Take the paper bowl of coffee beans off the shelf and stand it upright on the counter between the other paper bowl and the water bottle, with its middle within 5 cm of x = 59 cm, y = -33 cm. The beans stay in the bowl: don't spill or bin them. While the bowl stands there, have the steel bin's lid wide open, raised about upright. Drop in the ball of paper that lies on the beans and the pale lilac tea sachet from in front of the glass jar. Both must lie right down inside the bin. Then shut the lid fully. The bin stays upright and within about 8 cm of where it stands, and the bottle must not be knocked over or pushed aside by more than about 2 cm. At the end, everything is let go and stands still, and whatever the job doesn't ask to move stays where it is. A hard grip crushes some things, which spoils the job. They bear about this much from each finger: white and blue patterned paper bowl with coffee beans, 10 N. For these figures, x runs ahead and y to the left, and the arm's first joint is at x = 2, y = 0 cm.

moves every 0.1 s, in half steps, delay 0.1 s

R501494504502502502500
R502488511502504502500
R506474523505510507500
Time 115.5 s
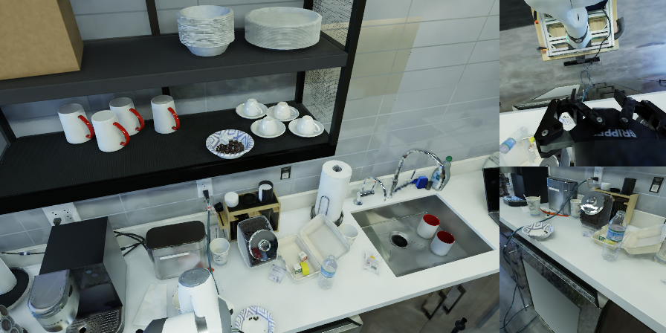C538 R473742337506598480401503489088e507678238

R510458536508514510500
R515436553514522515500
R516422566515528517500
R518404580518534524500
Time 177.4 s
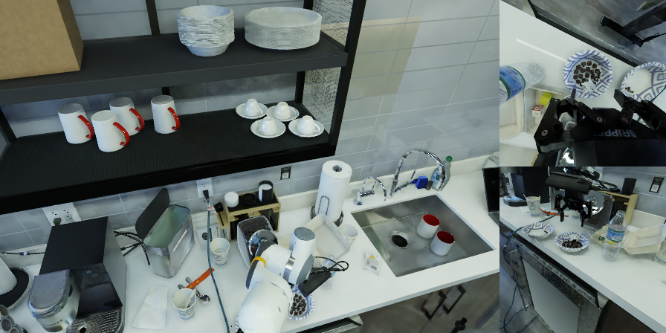C538 R541796427496600500421497438089e500690322

R505502519505494497500
R504502513
R504502509
R503502507
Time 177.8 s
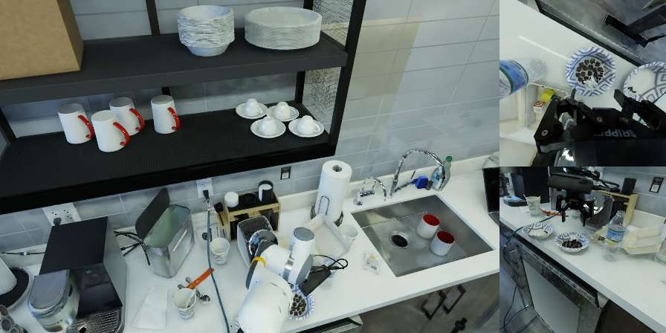C538 R541796429497600502423499436089e500690323

R503500505
R501498504
hold
hold
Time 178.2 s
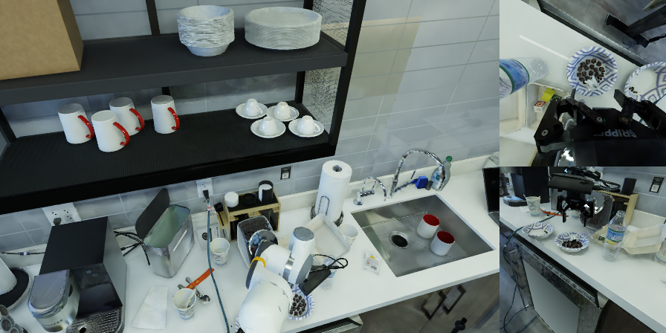C538 R542796430498600503423500436089e500691323

hold
hold
hold
R498506498500500502472
R498510498500500502472
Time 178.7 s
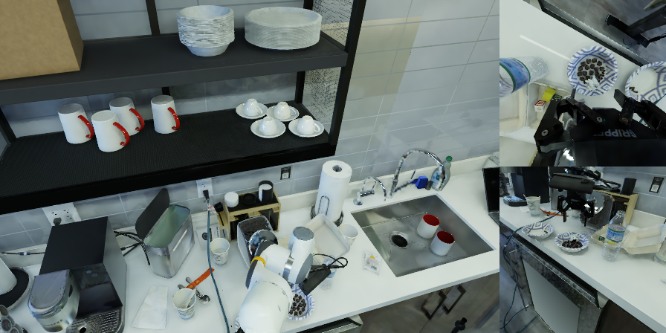C538 R542796430498600503423500436089e500691323

R496524497500500502472
R494534499500500502487
R492548499
R492556501
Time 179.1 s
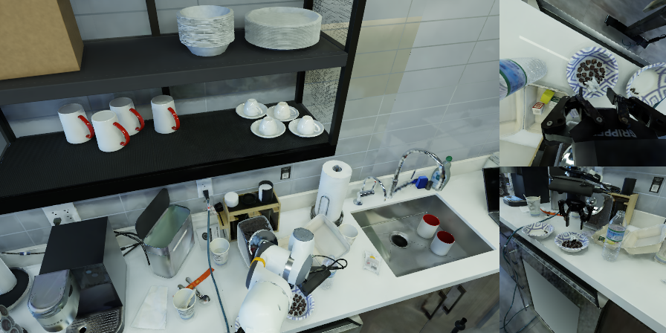C538 R542799429498600501423499436061e500692324

R492546501
R492544501
R492538501505500505500
R490532500505502505500
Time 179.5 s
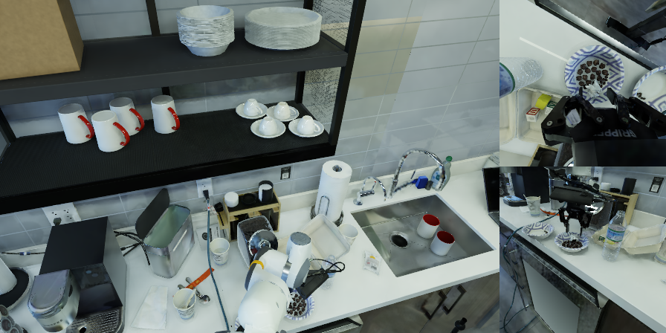C538 R542806430500600500424500435061e500694327

R490528500505502505500
R488524500505502507500
R488524500507502507500
R488520500507502507500
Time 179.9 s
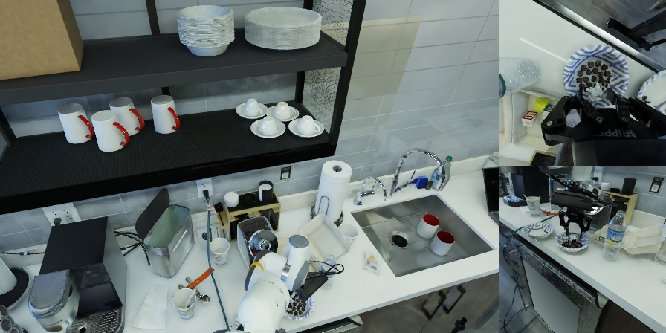C538 R542810430501600500424500435061e500696329

R488520500507502507500
R488520500507502507500
R488516500507502507500
R488514500507502507500
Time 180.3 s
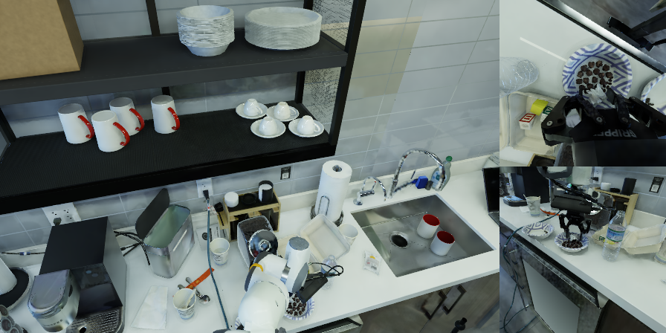C538 R542812430501600500424501435061e500697329

R488510500505502507500
R486506499505502507500
R488504500507504507500
R488504500507504507500
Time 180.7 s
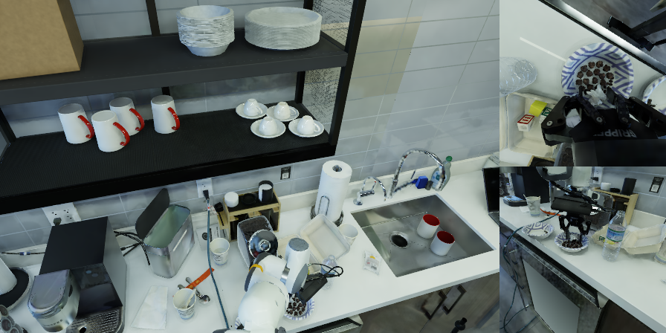C538 R542813430501600500424501435061e500697330

R488504500507504507500
R491502496505502507500
R493500495
R495496495
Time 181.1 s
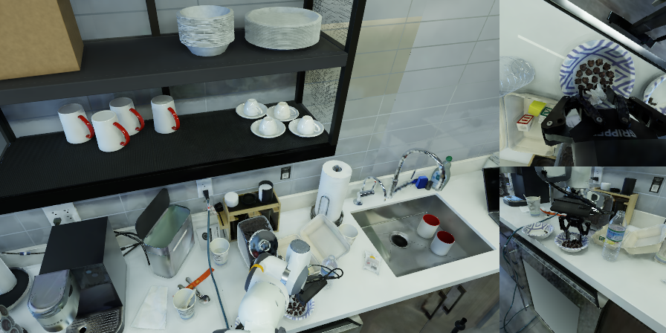C538 R541814430498600502423500436061e500697330

R496494497
R496492497
R498492498
R498494498
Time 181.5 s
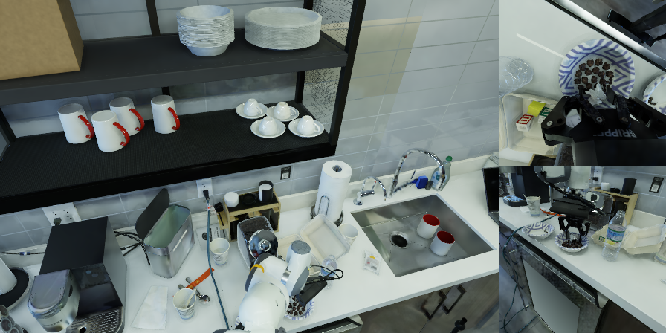C538 R541814430498600503423500436061e500697329

R498498498
hold
hold
R498502500498500500460
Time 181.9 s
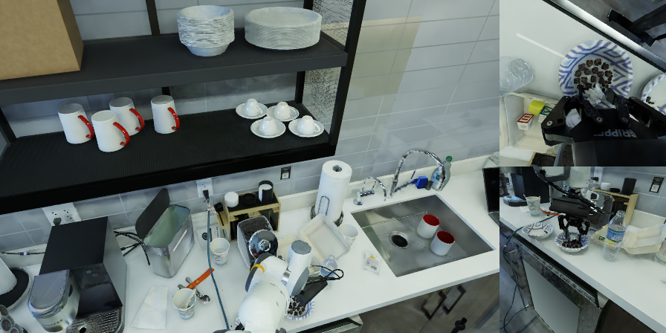C538 R541813429497600503423500436061e500696329

R500502500498500500460
R500500500498500500460
R500500500498500500460
R500500500498500500464
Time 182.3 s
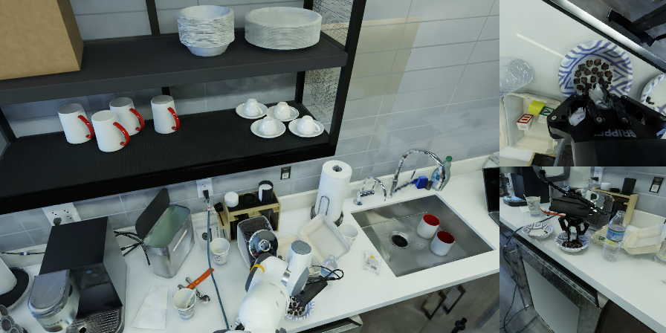C538 R541813429497600503423500436036e500696329

R500500500498500500464
R500500500498500500464
hold
hold
